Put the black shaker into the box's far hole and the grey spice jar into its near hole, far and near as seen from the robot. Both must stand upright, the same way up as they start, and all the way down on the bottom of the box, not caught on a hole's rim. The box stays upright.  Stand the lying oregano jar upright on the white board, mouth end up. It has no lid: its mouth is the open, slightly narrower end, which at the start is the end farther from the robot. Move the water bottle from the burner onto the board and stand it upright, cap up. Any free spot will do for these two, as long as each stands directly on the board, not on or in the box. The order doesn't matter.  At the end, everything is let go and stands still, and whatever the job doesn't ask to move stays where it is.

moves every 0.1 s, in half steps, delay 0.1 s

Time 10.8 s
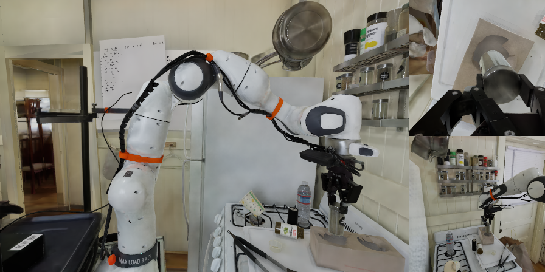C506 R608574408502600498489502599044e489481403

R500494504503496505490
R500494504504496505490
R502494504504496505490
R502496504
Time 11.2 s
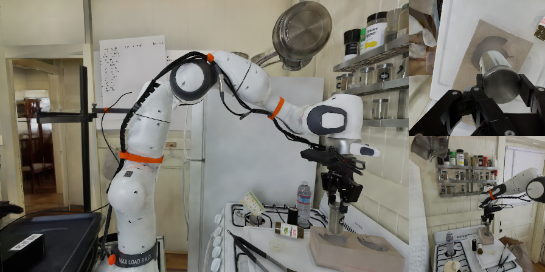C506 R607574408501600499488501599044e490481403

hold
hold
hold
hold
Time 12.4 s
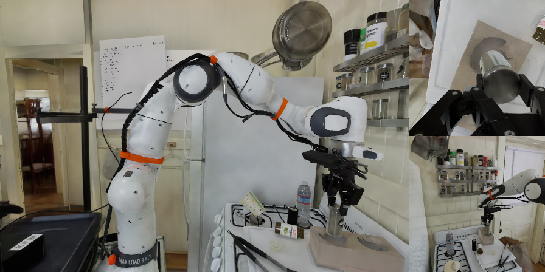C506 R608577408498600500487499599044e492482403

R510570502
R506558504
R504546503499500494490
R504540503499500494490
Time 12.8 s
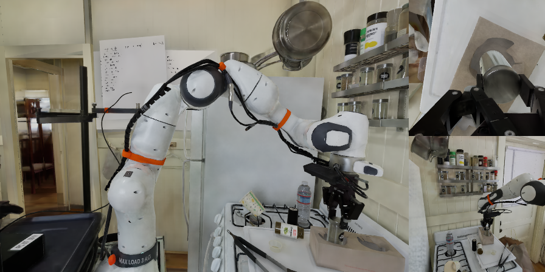C506 R609587408497600500487500599044e496485403

R502538504499500494490
R502534504499500494490
R503530505499500494490
R503528505501500493490
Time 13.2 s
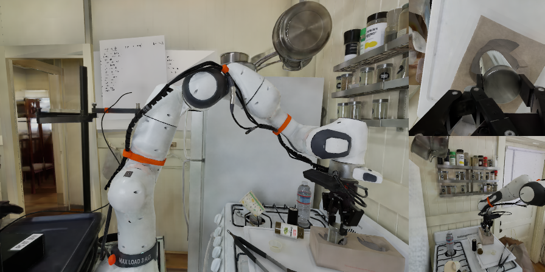C506 R609592408497600500488500599044e498486404

R503526505501500493490
R501526506
R500522504
R500516504
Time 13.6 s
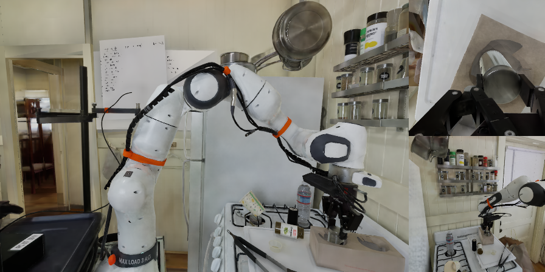C506 R609595408498600500488500599044e498486404

R501510506
R501508506500500496525
R503506505500500496525
R500506504500500496525
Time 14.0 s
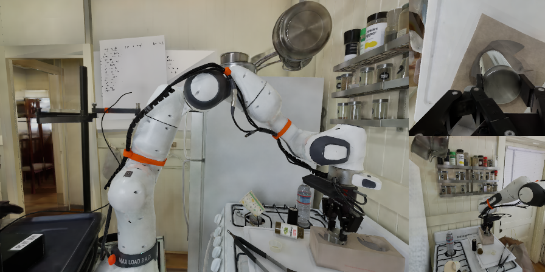C506 R609596408498600500488500599048e499487404

R498504505501500497517
R495502504499500498509
R495500503
R494496501
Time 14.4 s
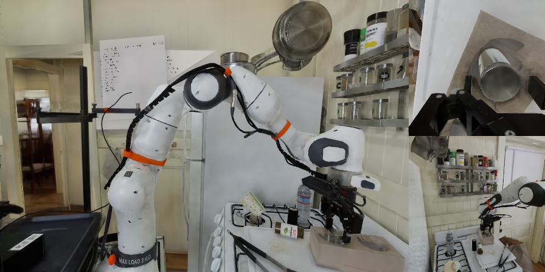C506 R610597409500600500488500599069e499486404

R495494498
R496494497
R496496497
hold
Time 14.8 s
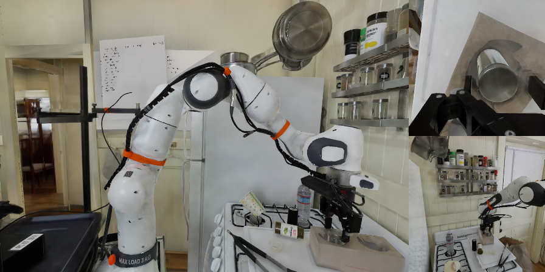C506 R609597409500600500487500599069e498486404

hold
hold
hold
hold
hold
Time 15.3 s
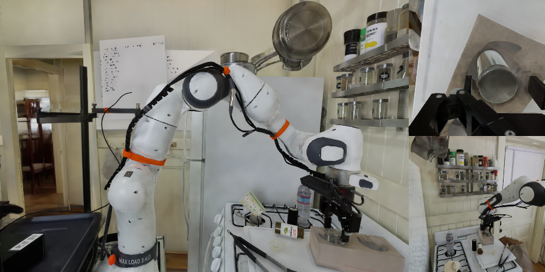C506 R609597409500600500488500599069e498486404

hold
hold
hold
hold
hold
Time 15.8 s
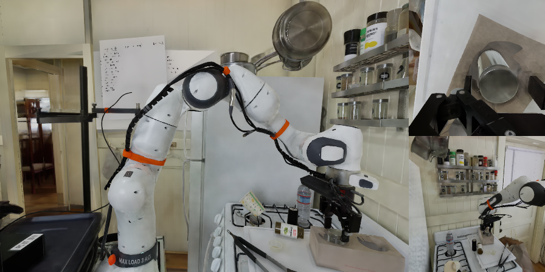C506 R609597409500600500488500599069e497486404

R503478501
R503456501
R490438529502500499508
R474426557502500499508
R460444582502500499509
R450468593
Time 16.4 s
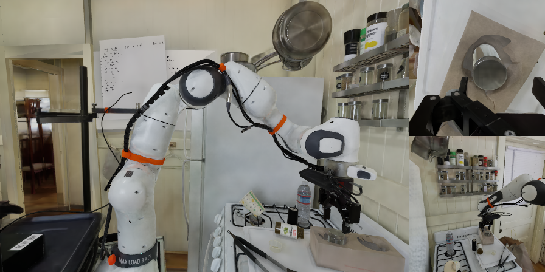C506 R609590412503600500488500599078e495484404

R445492592500498500500
R445506587500500500500
R450510585500500496500
R454508583
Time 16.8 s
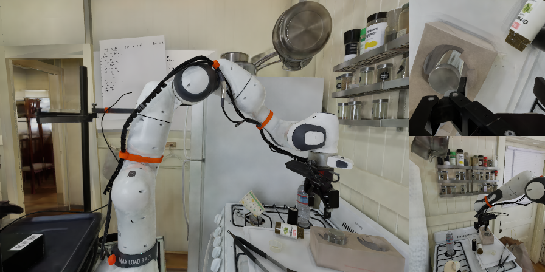C506 R603587427503600500488500599080e489481407

R457506577502500495506
R461504566502500495505
R468502553
R474500542
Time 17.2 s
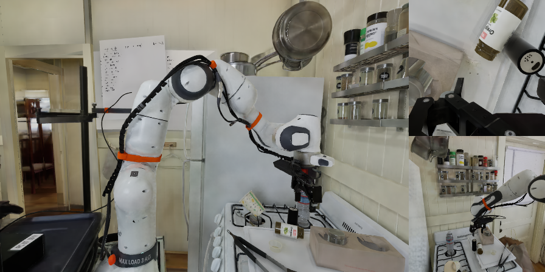C506 R597589439506600501487500599086e486480409

R481500534500500496500
R486498522
R488498517
R490498516
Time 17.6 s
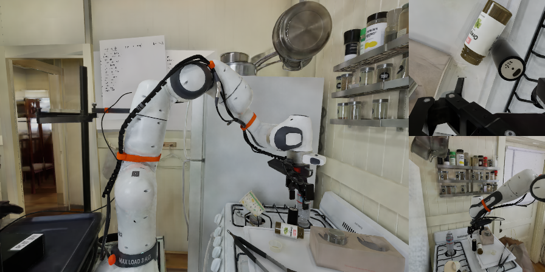C506 R595589445507600501487500599085e484479410

R490498516
R491500518
R489500519
R489500519
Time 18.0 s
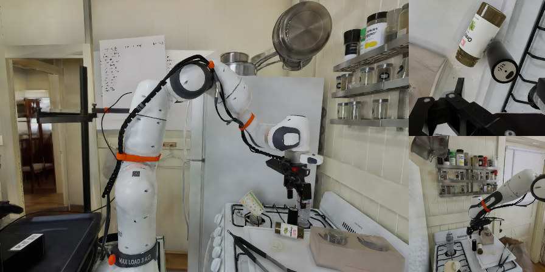C506 R594590447507600500487500599085e484479411

R493498512
R495496507
R497496504
R498496501
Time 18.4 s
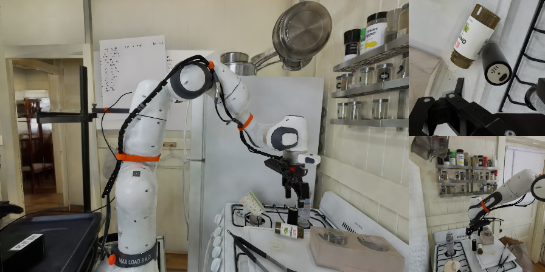C506 R593590449507600501487500599085e483479411

hold
hold
hold
hold
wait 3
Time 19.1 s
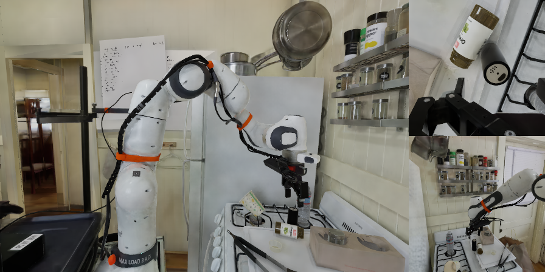C506 R592589449508600501487500599085e483479411

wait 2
R500524500
R498548501
R500556500
R504556500
R507540501
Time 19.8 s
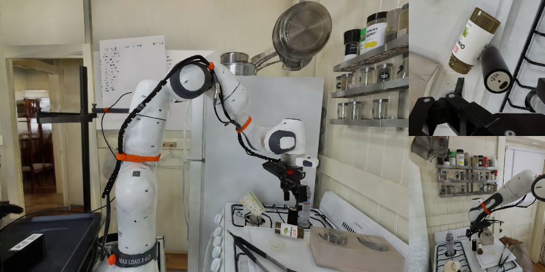C506 R591594449508600501487500599085e483479411

R510524502
R510514502500500500460
R510508502499500498460
R510508502500500500460
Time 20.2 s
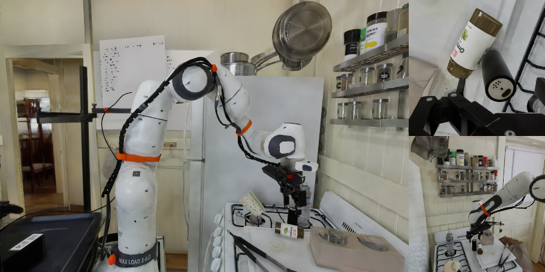C506 R591597449508600501487500599077e485480411

R508508503500500500460
R508508503500500500460
R508506503500500500460
R507504501500500500460
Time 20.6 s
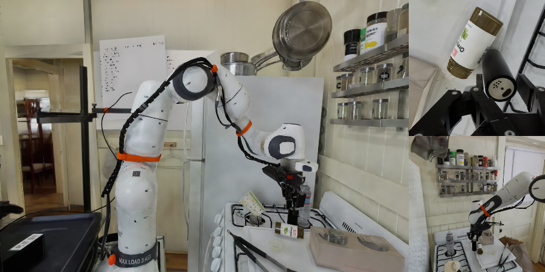C506 R592597449509600501487500599041e485480412

R505502502500500500463
R505502502500500500463
R505502502500500500463
hold
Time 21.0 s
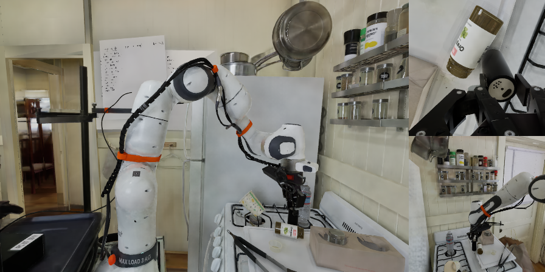C506 R592598449509600501487500599038e486480412

hold
hold
hold
R497478499
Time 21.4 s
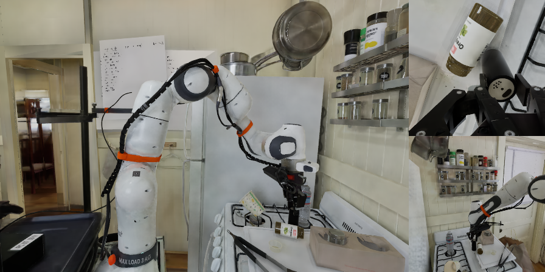C506 R593598449509600501487500599038e486480412

R497454499
R505410491
R508370480
R525356452
R539360425
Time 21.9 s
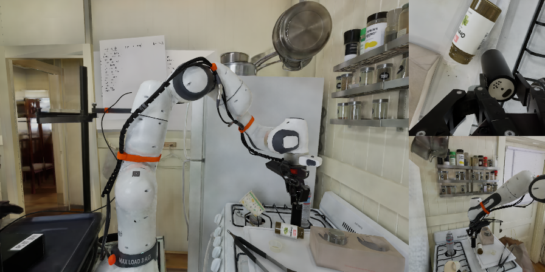C506 R596589449510600501488500599038e485480411

R548398412
R550438411
R550466420501496506490
R535484449503496505490
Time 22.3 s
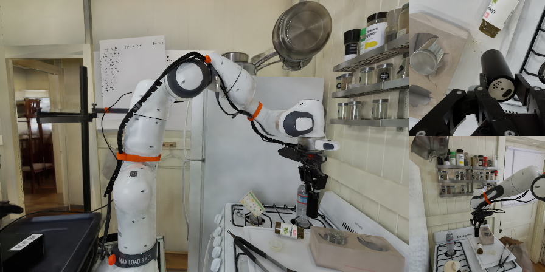C506 R605575436511599500489502599038e484479408

R538490455503496505490
R542490453503496505490
R549486445505496506490
R539484457505496506490
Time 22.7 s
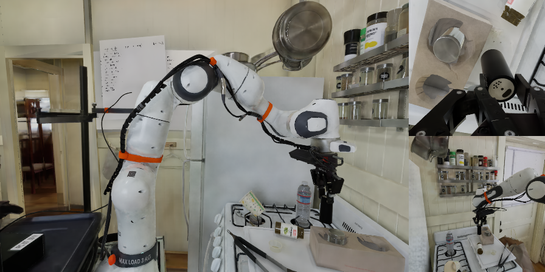C506 R612575426511599499490502599038e489481407

R543484452504494505490
R547484450504494505490
R552482443504494505490
R539482457504496505490
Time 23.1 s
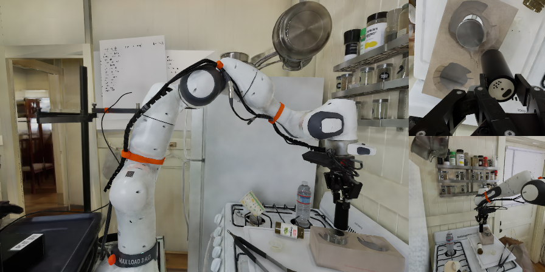C506 R619575417510599499490502599038e495484405

R540484458504496505490
R536484465504494505490
R536482469504494505490
R531482472504494505490
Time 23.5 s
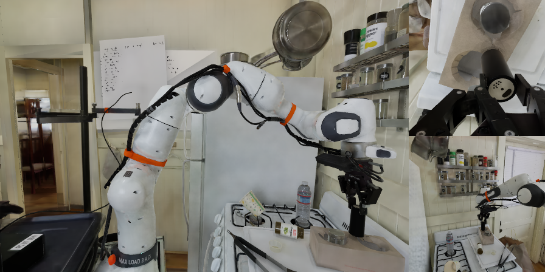C506 R626576409510599499490502599038e501488404

R526482476504494505490
R516480488505494502490
R513480494505494502490
R507480496504494503490
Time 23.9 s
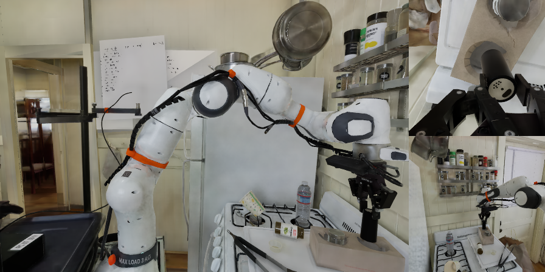C506 R631576404510600499490502599038e505492403

R505478497504496503490
R505480496504496505490
R506480495504496505490
R505480493504494505490
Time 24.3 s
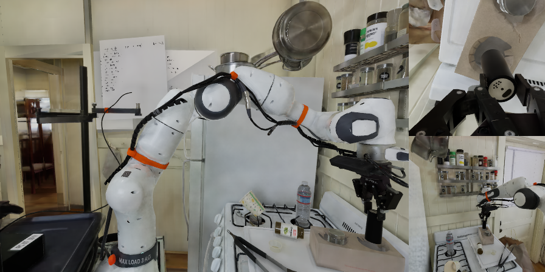C506 R633576402510600499490502599037e507493402

R504480498504494503490
R499480503505494502490
R495480509505494502490
R492480511505494502490
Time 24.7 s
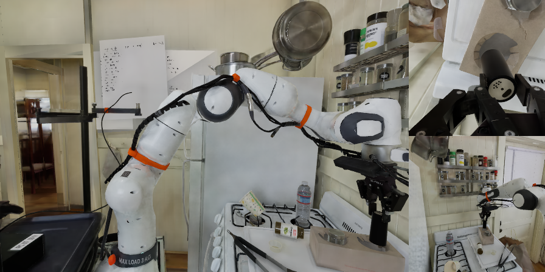C506 R634576400510600499490502599037e508495401

R492478511504494503490
R491478509504494503490
R493480508
R492486506
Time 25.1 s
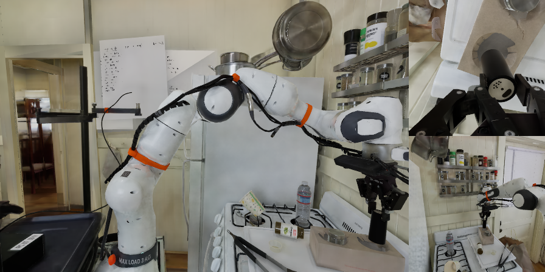C506 R634575401509600500488501599037e509495401

R494492505
R493498504
R494498501
R496498500
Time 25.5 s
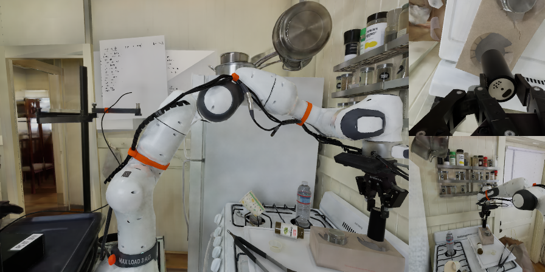C506 R634573401509600501487500599037e508495402

R495498498
R495498498
R496500500
R496500500
R496502500
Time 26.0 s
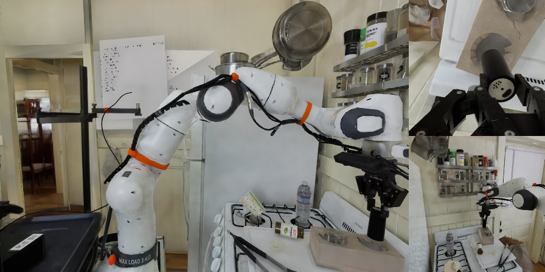C506 R634573401509600501487500599037e508494402

R496502500
hold
hold
hold
hold
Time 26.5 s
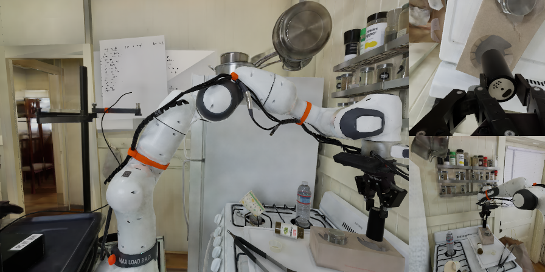C506 R633573401508600501487500599037e508494402

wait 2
R507514501
R512528501
R512558501
R514580502
R517590503
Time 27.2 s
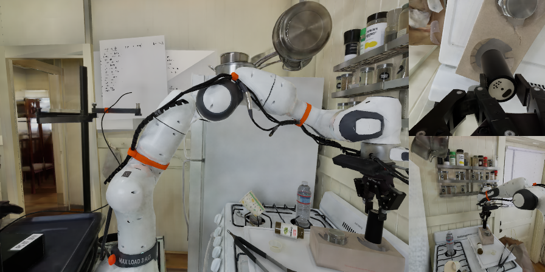C506 R632576401507600501487500599037e508494402

R517574503
R518562505
R518550505
R518544505
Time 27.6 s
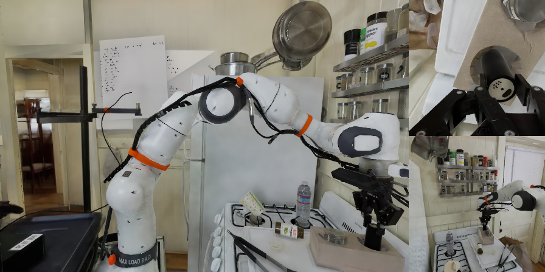C506 R632587401507600500488501599037e510496402

R518542505
R518538505
R518534505
R519532506
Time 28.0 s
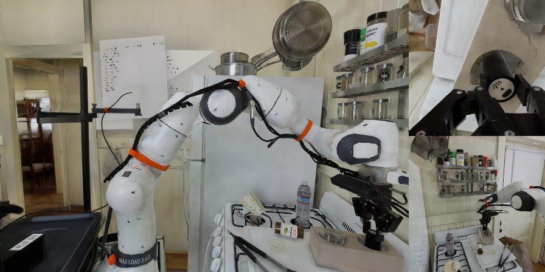C506 R632592401507600500488501599037e511497402

R519530506
R519530506
R519526506
R518520505
